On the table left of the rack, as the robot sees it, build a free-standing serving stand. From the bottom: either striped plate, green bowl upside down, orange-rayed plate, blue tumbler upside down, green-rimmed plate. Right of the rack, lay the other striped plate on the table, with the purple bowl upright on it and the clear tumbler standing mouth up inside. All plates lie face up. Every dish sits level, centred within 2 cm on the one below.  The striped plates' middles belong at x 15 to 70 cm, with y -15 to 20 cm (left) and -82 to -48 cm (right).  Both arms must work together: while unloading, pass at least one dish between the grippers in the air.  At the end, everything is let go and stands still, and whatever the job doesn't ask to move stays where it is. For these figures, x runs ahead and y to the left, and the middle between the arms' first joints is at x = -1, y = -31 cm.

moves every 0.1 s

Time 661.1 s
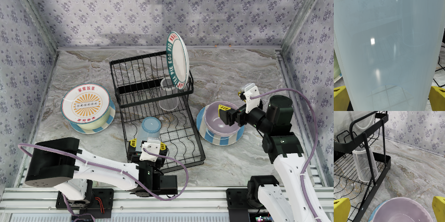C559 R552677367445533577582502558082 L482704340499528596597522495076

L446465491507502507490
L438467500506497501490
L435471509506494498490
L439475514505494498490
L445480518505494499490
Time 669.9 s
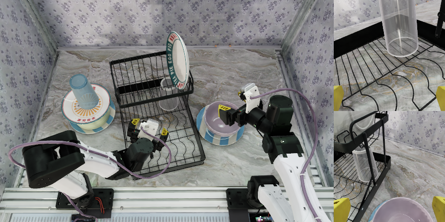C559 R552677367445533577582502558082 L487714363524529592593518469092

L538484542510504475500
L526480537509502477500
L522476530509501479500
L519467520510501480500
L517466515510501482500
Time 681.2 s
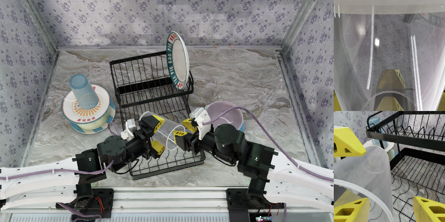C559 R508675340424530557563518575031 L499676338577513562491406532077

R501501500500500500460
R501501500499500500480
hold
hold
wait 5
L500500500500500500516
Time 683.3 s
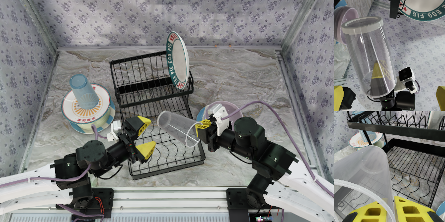C559 R525678344429539558568518571004 L488670334578511562494403524092

R539504509488493476497 L459530519514501547500
R539500512486494476497 L452523526517500551500
R544505515480500475497 L442524525519500555500
R550510515475506475497 L437530519519500559500
R554511513473512477497 L435541508519501560500
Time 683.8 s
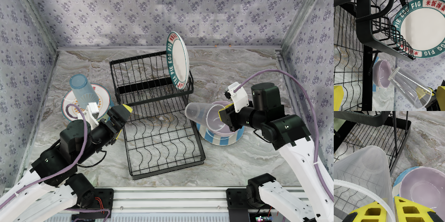C559 R545676357452569554581512558004 L466672348555531578546411503092

R556510512471517479497 L436545499518502559500
R553511510473519481497 L438540503519500556500
R550509509475519482497 L441541513518496554500
R539515509477515485497 L443537527514491551500
R531520510477512487497 L445526536513488547500
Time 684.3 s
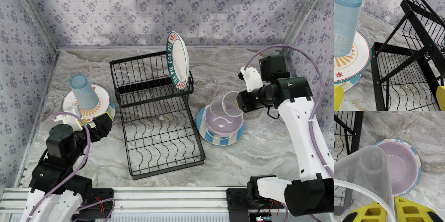C559 R563679366479590539594508533004 L439682354519534592590456498092

R518528510477507489497 L454512540514489540500
R509532510477504491497 L461507542513491535500
R504532508478502492497 L468508537509492528500
R501531506479501493497 L470508531507492523500
R500523502483501494497 L477507522505493517500
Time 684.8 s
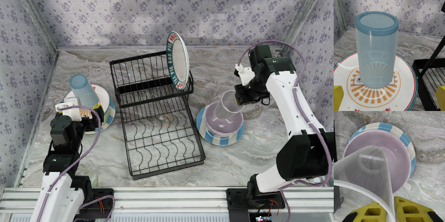C559 R566691374489598518596507526004 L425689368497529596599492506092

R499518499486500495497 L482509515503494512500
R500509495489500497497 L488506508502496507500
R501505493491499497497 L491506503501496504500
R501503490492499498497 L493506500500497502500
R501503490492499498497 L494509499499497502500
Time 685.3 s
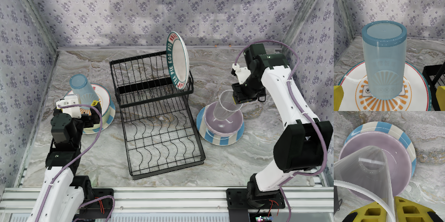C559 R566694376490598514597506525004 L423688371493525597600499508092

R501503489492499498497 L495511499498497501500
R501503490492499498497 L495511499498497501500
R501504490493499498497 L496510499498498500500
R501503491495499498497 L497506500
R500502493496499498497 L498504500
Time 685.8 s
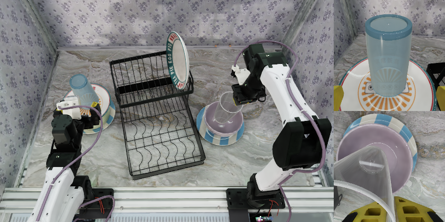C559 R566694374491599509597506525004 L422690371490526596599500510092

R500501496 L500502500
hold
hold
hold
hold
R500507504497500498497 L500501506502500500500
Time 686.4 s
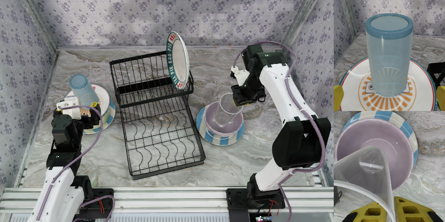C559 R566695373492599507597506525004 L422691371490526596599500510092

R500514507493500496497 L499502513505500501500
R499522511490500495497 L498504518508500501500
R499526510489501494497 L497502521510500501500
R500522505492501496497 L496494522513500501500
R501517501495501497497 L497487523516501502500
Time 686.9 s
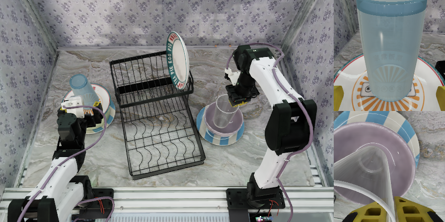C559 R565703377498600496596503526004 L421699376489526596599500511092

R501509498 L498486522516501502500
R501505498 L499488521515502501500
R501505498 L500487522514502501500
R501505498 L500489523513502501500
R501505498 L501491523511502501500
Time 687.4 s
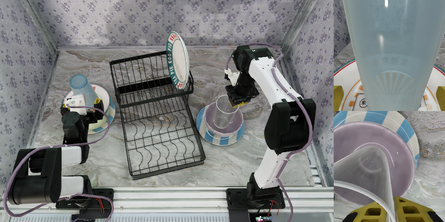C559 R565704377499600495596503526004 L419705384487521597599501513092

R501505498 L500490525510502501500
R500505498 L500486524510502501500
R500505498 L500488523508502501500
R500504499 L501489516507503501500
R500503500 L502489511505503500500
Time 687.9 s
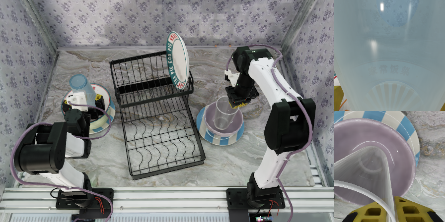C559 R565705377499600494597502525004 L418706390487516598599500513092

L503490508504503500500
L504490508504503500500
L504490508504503500500
L504491507503503500500
L503492506502502500500
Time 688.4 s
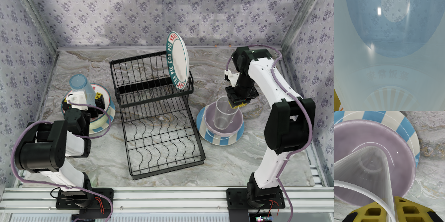C559 R565705377499600494597502525004 L418705392488513598599500512092

L502495504
L501498502
hold
hold
hold
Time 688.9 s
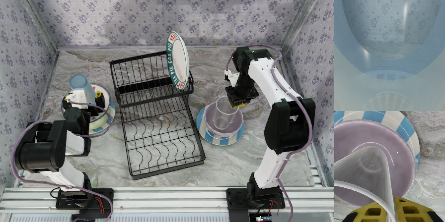C559 R565705377499600494597502525004 L419704393489512599599500511092

R500500500500500500532 L500501500500500500460
R500500500500500500532 L500500500500500500460
R500500500500500500521 L500501500500500500460
L500501500500500500460
L500501500500500500460
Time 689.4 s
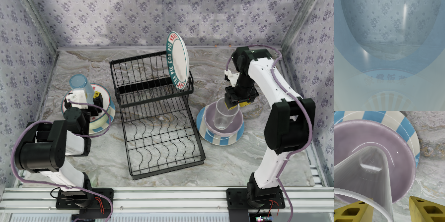C559 R565705377499600494597502525035 L419704393489512599599500511077

hold
R500491498 L500497498499500500490
R501483496498500500500 L499493495498500500490
R501470497501501500500 L498495490496500500490
R501459500504501501500 L497498486495500499490
R503458497511503502500 L498508488495500499490
R506458494518504503500 L499518490494500499490
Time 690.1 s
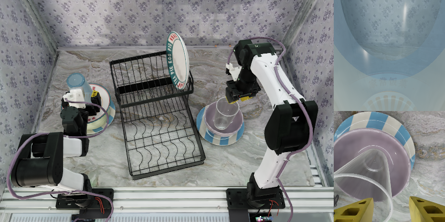C559 R565697378498600500597502525035 L418700391489513599599500511077

R510454483526506505500 L500520492494500499490
R513450479533507506500 L500516493495500499490
R515452479535508507500 L500510494
R515455483535508507500 L500509494
R512463489531507506500 L500509494
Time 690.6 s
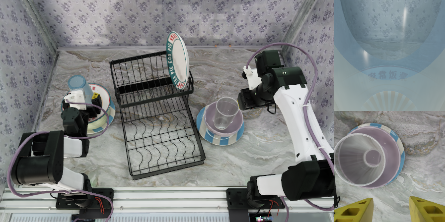C559 R571682366495594533598499518035 L418703390489516598599500511077

R509468492527506505500 L500509494
R506475498521504505500 L499507495
R504479501517503504500 L499503498
R502483505512502504500 L499503498
R499485506510501504500 L499503498
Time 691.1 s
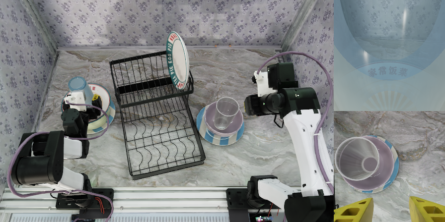C559 R573678362495588548599498513035 L418704389490517598599500511077

R499486507509501504500 L499503498
R498486506509500503500 L499503498
R498487506508500503500 L500503498
R498487506508500503500 L500503499
R499488505507500503500 L499503499
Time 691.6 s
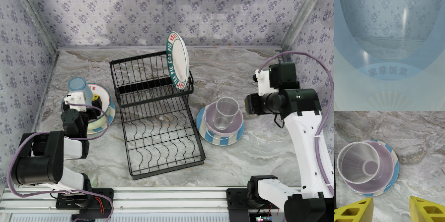C559 R573676363494586551599499512035 L418704389490517598599500511077

R499492504505500502500 L500503499
R499495502 L500503499
R499498501 L500503499
L500502499
L500502499
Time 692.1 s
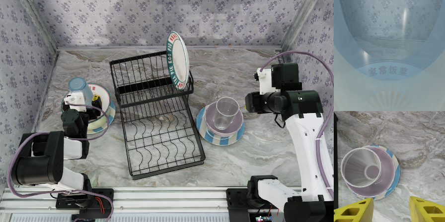C559 R573675364493584554599500512035 L418704389490517598599500511077

L500502500
L500502500
L500503500
L500502500499500500516
L500502500499500500516
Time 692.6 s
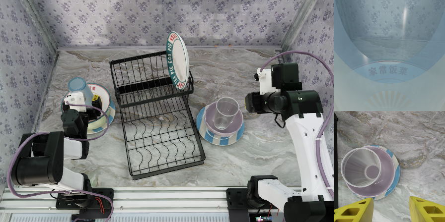C559 R573675364493584554599500512035 L418705388490518598599500511084

L500502500499500500514
L500496502
L500493503503500500500
L500493503503500500500
L501488496
L501483490
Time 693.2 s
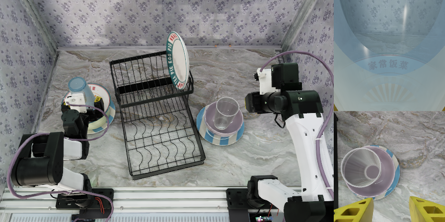C559 R573675364493584554599500512035 L418705387490519598599500511092

L502480481501500500500
L503484475497500500500
L504492471493500500500
L504501468490500500500
L506512466486500500500
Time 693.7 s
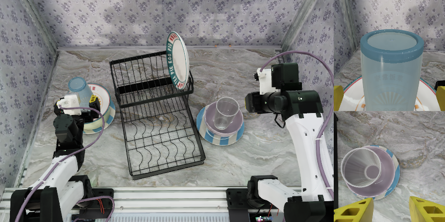C559 R573675364493584554599500512035 L419691378490511599599499511092

L507520465483501500500
L511517467483502500500
L516510469484504500500
L519496469487505501500
L518481467491504502500
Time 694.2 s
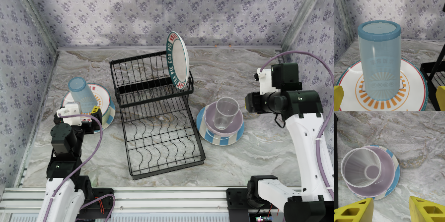C559 R573675364493584554599500512035 L424689366494520598600499506092

L519471466494504502500
L519465466497503501500
L518467471497502500500
L516470476498500499500
L515475481498498499500
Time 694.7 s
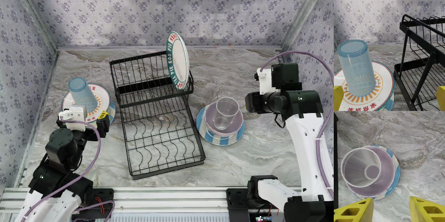C559 R573675364493584554599500512035 L438674354510520597599499490092

L515476486498498498500
L524473491498499496500
L532469495499501493500
L550465501499504492500
L560464507499505490500
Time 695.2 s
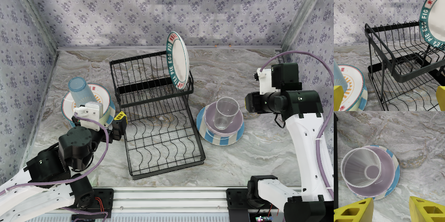C559 R573675364493584554599500512035 L457665350525525594597495476092

L567463514499503490500
L571461517501502488500
L572460519502499488500
L572460520504497489500
L571463521505494491500
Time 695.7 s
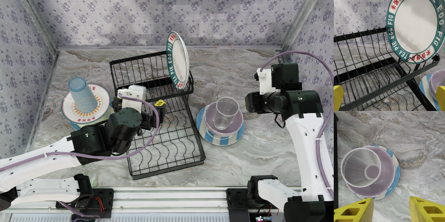C559 R573675364493584554599500512035 L488659357529530591596493472092

L569468522505492494500
L559471519505491495500
L551474517505491496500
L536479511505492496500
L526483507504494497500
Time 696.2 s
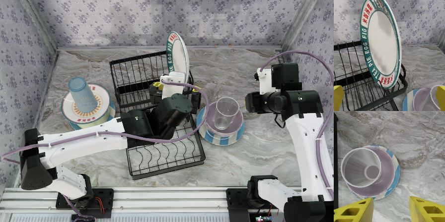C559 R573675364493584554599500512035 L511654365523527593597493478092

L514487503504496497500
L507489500503497497500
L504491499503497498500
L504491499503498498500
L504491498503498498500
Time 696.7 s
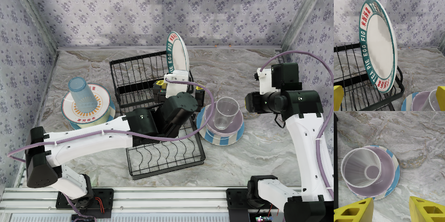C559 R573675364493584554599500512035 L512653366522526594598493480092

L505491498502498498500
L505492499502498498500
L503495500
hold
hold
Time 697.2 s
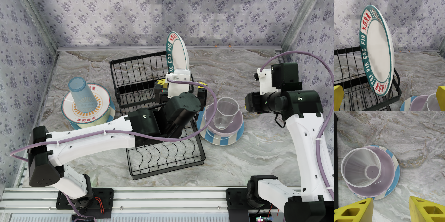C559 R573675364493584554599500512035 L513651366520524595598492481092

hold
hold
hold
L504502508500500499460
L508503516500500498460
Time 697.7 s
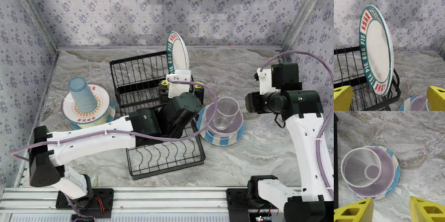C559 R573675364493584554599500512035 L514651366520524595598491482063

L509505525500499499463
L509506531500499499483
L506505532500500499491
L506504530
L507502525500503500500
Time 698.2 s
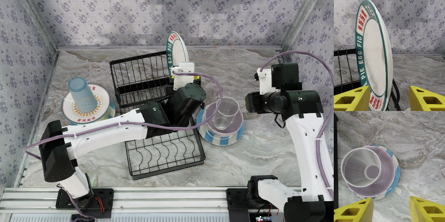C559 R573675364493584554599500512035 L517655376516523596598490486036

L507501522500504500500
L506500515500504501500
L503499509500504501500
L502498506500503501500
L501498505
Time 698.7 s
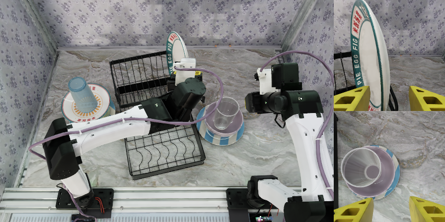C559 R573675364493584554599500512035 L518655379518523596598489485036

L501499505
L501499505
L501499504
L501500503
hold
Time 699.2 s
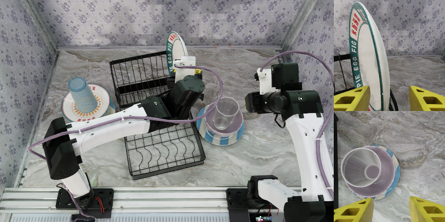C559 R573675364493584554599500512035 L518655381519523595598490483036

hold
hold
hold
hold
hold
L499500500500500500464
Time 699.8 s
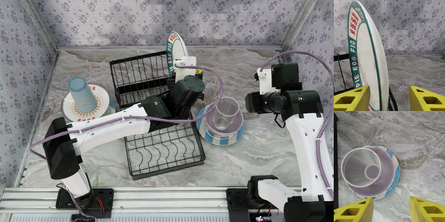C559 R573675364493584554599500512035 L519655381519524595598490482024

L499500500500500500464
L499500500500500500486
L502500498500501499494
L501500498500501499494
L501500498500501499494
L502491498500501501494
L502483499
L504462499503501504494
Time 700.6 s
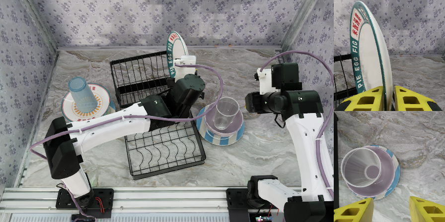C559 R573675364493584554599500512035 L518654381518525595598491483007

L506442499507502506494
L506425498511502505494
L503415497514501502494
L495424493514500504494
L490437491512500506494
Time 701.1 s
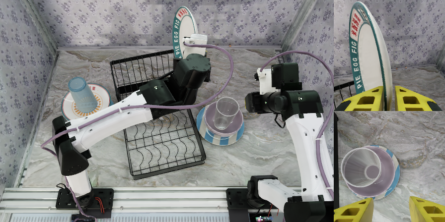C559 R573675364493584554599500512035 L523635383523517596597497478007

L474461485509502515494
L460474481508503521494
L437484471506505528494
L416483464507507532494
L404482460507508534494
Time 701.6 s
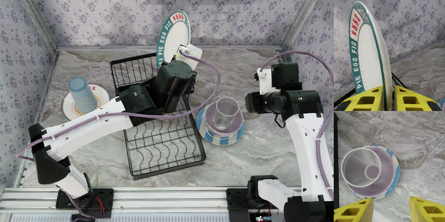C559 R573675364493584554599500512035 L510637374527524593588533466007

L399486462507508535494
L403498465505508538494
L411512465502510541494
L420522469501513542494
L425527471501515541494
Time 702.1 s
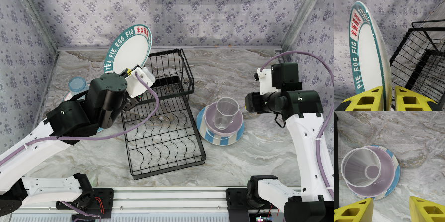C559 R573675364493584554599500512035 L474641362526536590558568456007

L430524479502514535494
L435518485503513529494
L445511492505511522494
L456507496506511518494
L466503498507512515494
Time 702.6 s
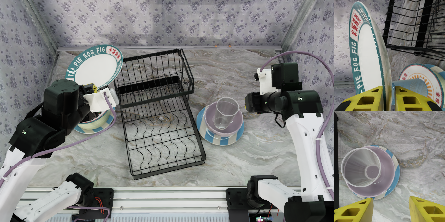C559 R573675364493584554599500512035 L446653359517550585530579447007

L472499500508513513494
L474496502510514513494
L475495502511515513494
L471493505512513515494
L467492508513512516494
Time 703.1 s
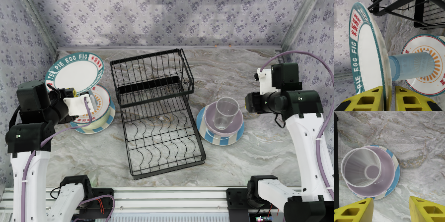C559 R573675364493584554599500512035 L427661360511555582518581443007

L472499512512509514494
L478508517511507511494
L494508518511508508494
L504502518511508505494
L505486516514507505494
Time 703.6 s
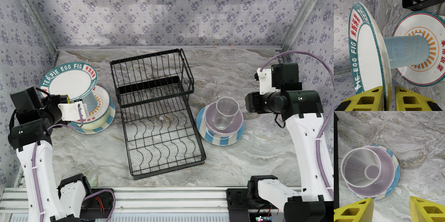C559 R573675364493584554599500512035 L419674362509561579512578439007

L504476512515505505494
L505475510514505504494
L505474509514505504494
L505475509514505504494
L505475509514504503494
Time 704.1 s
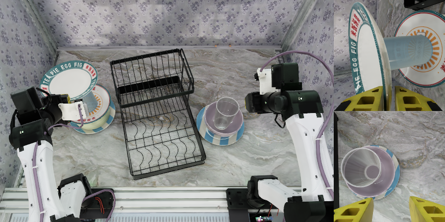C559 R573675364493584554599500512035 L419674363509559580510580440007

L505476508513504503494
L504478507511503503494
L501483506509502502494
L499489504505500502494
L498494503
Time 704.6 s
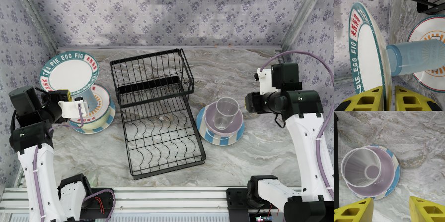C559 R573675364493584554599500512035 L420669365512551585506585448007

L498498501
L498499500
L497499500
L497500500
L497500499
L498500499
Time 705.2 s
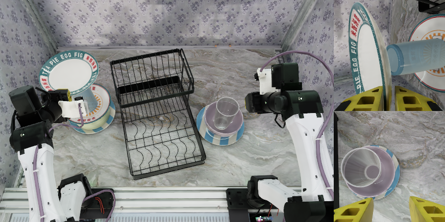C559 R573675364493584554599500512035 L420668365511550586506586449007

L499499500
L499499500
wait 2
L502507500
L503515500
L505524500499500499494
